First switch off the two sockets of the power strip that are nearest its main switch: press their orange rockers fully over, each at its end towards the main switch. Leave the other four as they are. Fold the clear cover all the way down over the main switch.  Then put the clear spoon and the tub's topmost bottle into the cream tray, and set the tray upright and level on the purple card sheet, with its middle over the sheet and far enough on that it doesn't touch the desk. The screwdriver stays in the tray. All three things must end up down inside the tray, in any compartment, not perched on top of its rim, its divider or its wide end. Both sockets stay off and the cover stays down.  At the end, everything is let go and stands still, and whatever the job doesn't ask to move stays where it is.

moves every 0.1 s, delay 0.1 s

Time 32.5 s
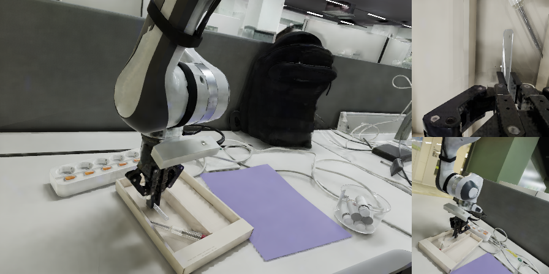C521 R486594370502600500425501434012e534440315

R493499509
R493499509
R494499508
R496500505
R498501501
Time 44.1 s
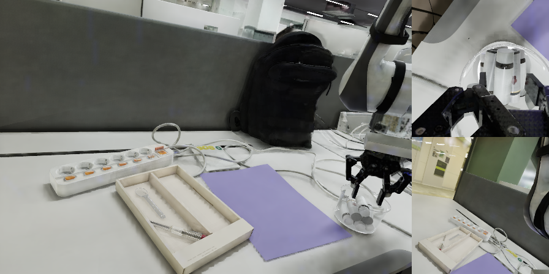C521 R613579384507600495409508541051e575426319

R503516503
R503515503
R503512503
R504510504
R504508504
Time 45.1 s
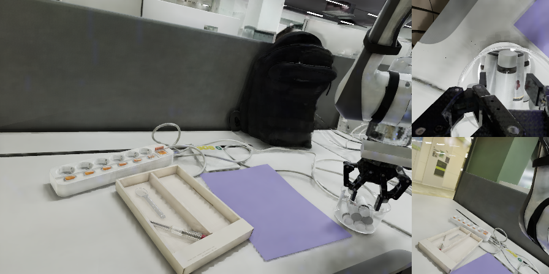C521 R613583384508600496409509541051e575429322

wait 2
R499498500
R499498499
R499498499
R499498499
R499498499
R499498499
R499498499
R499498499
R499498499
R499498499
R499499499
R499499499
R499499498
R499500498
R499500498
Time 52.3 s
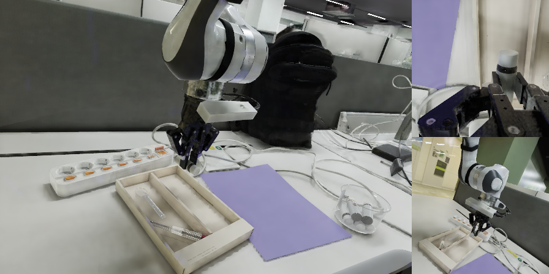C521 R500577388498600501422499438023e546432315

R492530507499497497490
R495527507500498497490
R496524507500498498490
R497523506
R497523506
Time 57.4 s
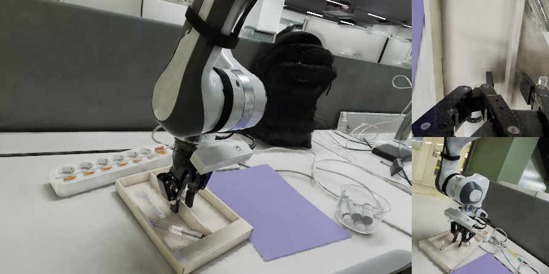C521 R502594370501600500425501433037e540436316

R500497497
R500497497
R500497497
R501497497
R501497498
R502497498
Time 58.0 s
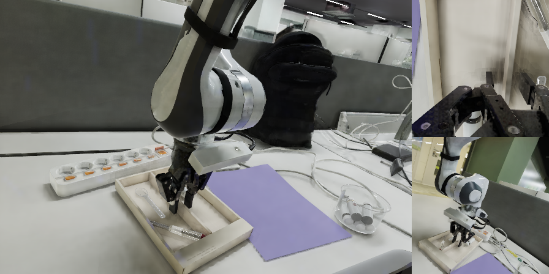C521 R501594370500600500425500434037e540436316

R502497498
R502497498
R502497498
R502497499
R502498499
R501498499
R501499499
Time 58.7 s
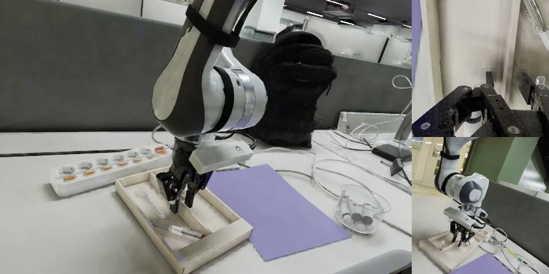C521 R502593369500600500424500435037e540436316

hold
hold
hold
hold
R500501501500499500464
R500501501500499500464
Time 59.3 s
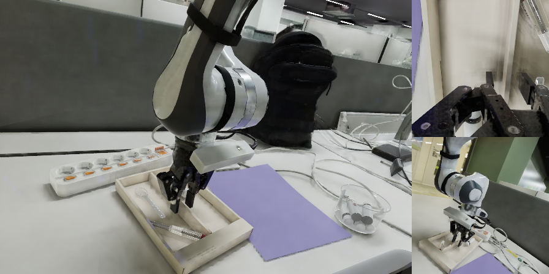C521 R502593369500600500424500435034e541435315

R500501501500499500467
R500501501500499500476
R500501501500499500486
R500501501500499500495
R500501501500499500495
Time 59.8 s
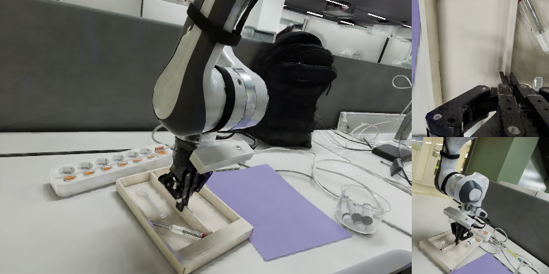C521 R502593369500600500424500435005e541435315

R500501501500499500495
hold
hold
hold
hold
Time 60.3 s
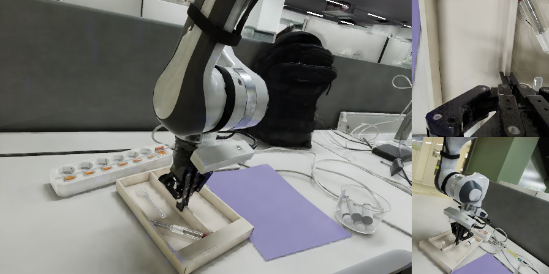C521 R502593369500600500425500434005e541435315

hold
R501496499
R502491497
R503482496
R504474495
R515469500500502500496
R527467504499503499496
R540473509498505499496
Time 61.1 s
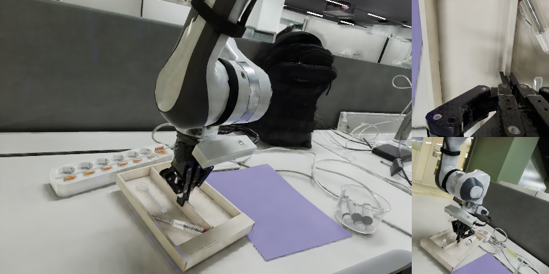C521 R502589370499600501425500434005e543433314

R548480512498506498496
R545487511498506499495
R544491510498506499496
R542493510498506499496
R537493509498505499496
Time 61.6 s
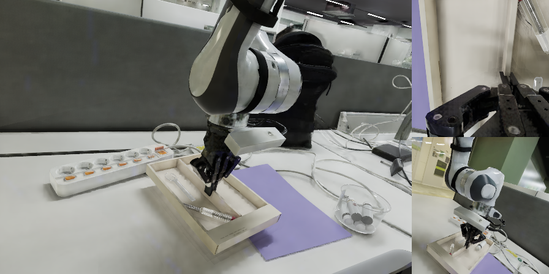C521 R518585377500600501421501439005e550429315

R538492511499506500496
R540492512499506500496
R537492511499506500496
R539492513499506500496
R539492514499506500496
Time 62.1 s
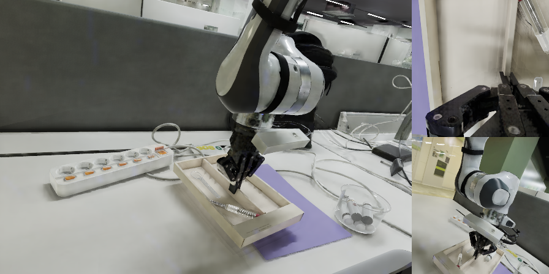C521 R533585383500600501417501444005e556429317

R535492512499505500496
R537492514499506500496
R537492515499506500495
R534493515498506501496
R531496515498505501496
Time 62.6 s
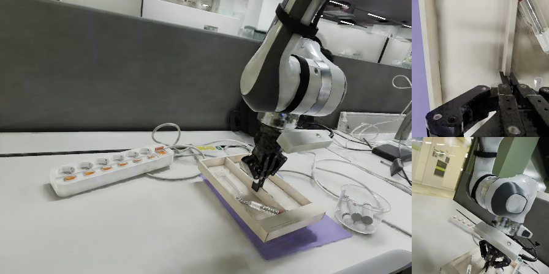C521 R548585389501600501414501449005e561429320

R526500513498505501496
R519503511498504500496
R511509507498503500495
R504512505498502500495
R501514504
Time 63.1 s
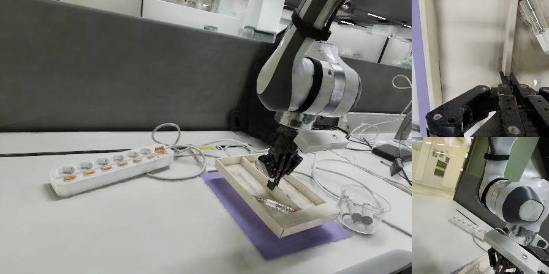C521 R557585392500600501412501453005e565430322

R500512505
R499511506
R499510506
R498507507
R498508506
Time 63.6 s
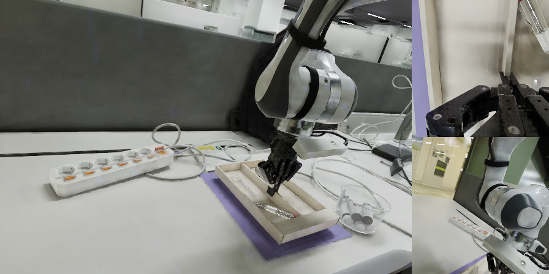C521 R558589392501600500412501453005e564432324

R497508506
R497507506
R497505506
R497503506
R498501506
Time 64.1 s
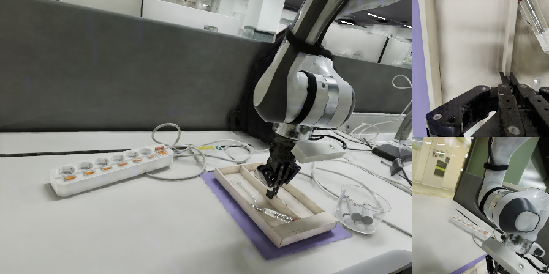C521 R558591392501600499412501453005e564434326

R498500506
R498500505
R499501503
hold
hold
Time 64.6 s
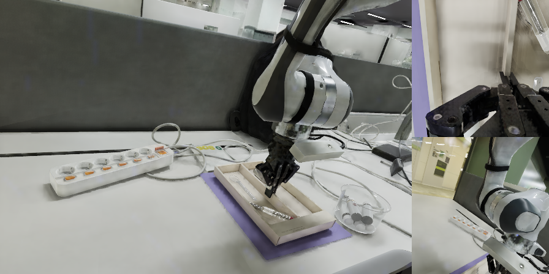C521 R557591393500600500411500454005e564434326

hold
hold
hold
hold
R500499500500500500522
R500499500500500500522
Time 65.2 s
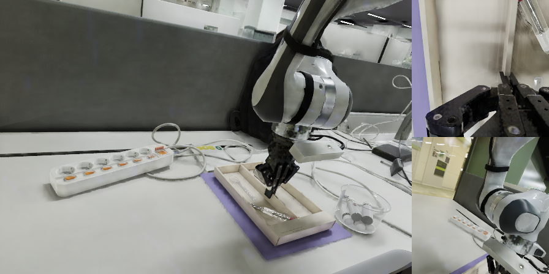C521 R557592393500600500411500454006e564434327

R500498500500500500521
R500498499500500500511
R500491498
R500484498
R500468498499500500511
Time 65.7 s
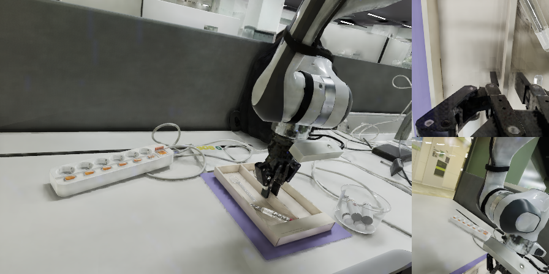C521 R557591394500600501411500454028e564434326

R501455496499500500511
R502442493498500500534
R503434490498500499525
R503430486497500498540
R503430484497500498540
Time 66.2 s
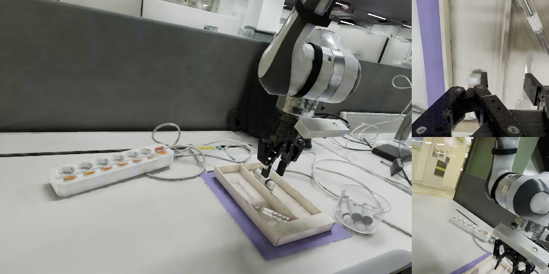C521 R557576397498600502411500454053e566427318

R502450483497501498531
R502470483498501498522
R503488483498502497513
R503498484497502497500
R502501486497502497500
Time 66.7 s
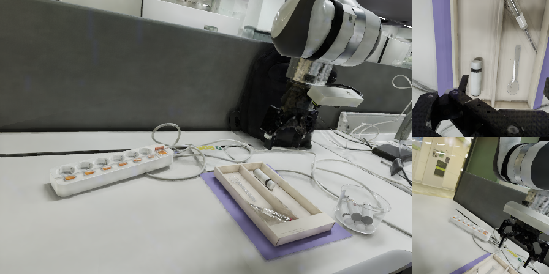C521 R557561396498600502412499453089e569419307

R502500489497502497500
R501498491498501498500
R501497495
R501496497
R501497499
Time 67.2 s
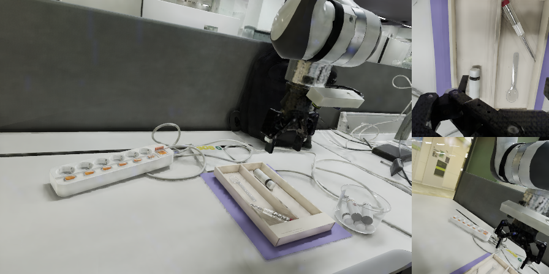C521 R557562394500600500411500454089e569419306

hold
hold
hold
hold
hold
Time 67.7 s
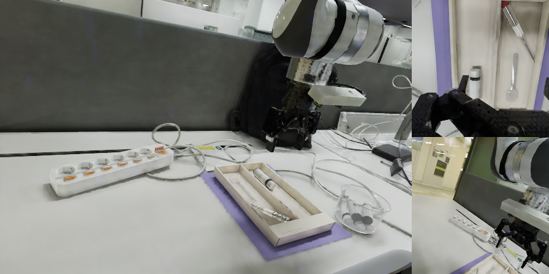C521 R557561393500600500411500454089e569419306

hold
hold
hold
hold
hold
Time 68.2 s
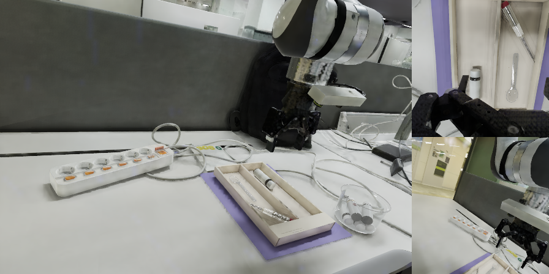C521 R557561393500600500411500454089e569419306

hold
hold
hold
hold
hold
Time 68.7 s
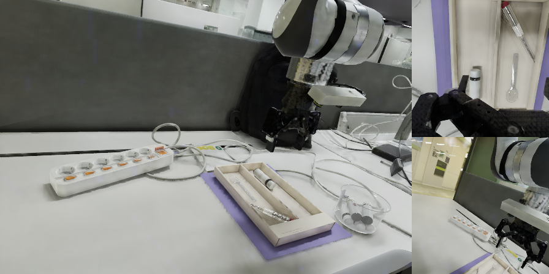C521 R557561393500600500411500454089e569419306

done
